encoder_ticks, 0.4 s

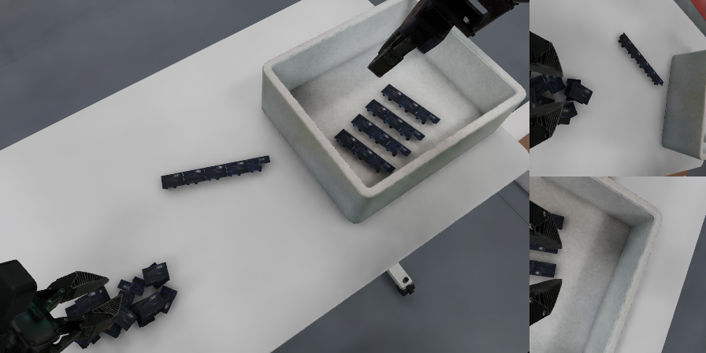R joints -62 -64 53 -85 -59 69 18, 540 -419 164, 38 16 -91, 38 -92 0, 37. L joints -30 55 -43 -100 25 24 -50, 454 147 98, 17 -71 -68, -97 -23 0, 32. Camera 172 55 834, 38 -25 -89, -55 -84 0
1344,1316,2649,1077,1372,2835,2255,37,1702,2678,1554,906,2330,2316,1483,32

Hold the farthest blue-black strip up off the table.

1318,1358,2679,1045,1409,2842,2284,38,1659,2632,1524,953,2291,2294,1434,32
